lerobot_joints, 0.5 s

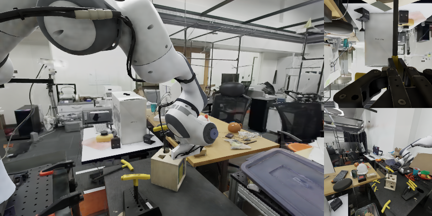R joints -44 59 34 -98 49 123 -139, 644 72 250, 17 93 -32, -98 18 2, 11. Camera 183 -544 547, 57 80 -21, 82 -58 0
{"j1.pos": -43.5, "j2.pos": 59.3, "j3.pos": 34.5, "j4.pos": -97.9, "j5.pos": 49.3, "j6.pos": 123.4, "j7.pos": -139.1, "grip.pos": 13}

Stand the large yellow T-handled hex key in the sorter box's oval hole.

{"j1.pos": -40.1, "j2.pos": 68.1, "j3.pos": 31.8, "j4.pos": -90.1, "j5.pos": 46.2, "j6.pos": 124.4, "j7.pos": -141.2, "grip.pos": 0}
